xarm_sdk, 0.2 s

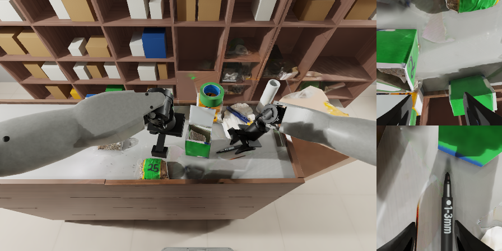R 513 -132 44, -16 48 -86, 96 30 -1, 43. L 501 123 195, 29 -4 -96, 15 99 1, 56. Base. Camera 158 60 727, 56 0 -83, 0 -100 0
right.set_servo_cartesian([512.9, -131.7, 44.5, -179.2, -30.1, 106.8])
right.set_gripper_position(402)
left.set_servo_cartesian([501.5, 123.0, 194.8, 179.5, 17.0, 171.0])
left.set_gripper_position(527)
base.move(0.0, 0.0, 0.0)

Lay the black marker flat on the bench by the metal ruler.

right.set_servo_cartesian([516.1, -131.1, 48.0, -179.5, -30.2, 107.0])
right.set_gripper_position(412)
left.set_servo_cartesian([501.4, 122.9, 194.7, 179.5, 17.0, 171.0])
left.set_gripper_position(523)
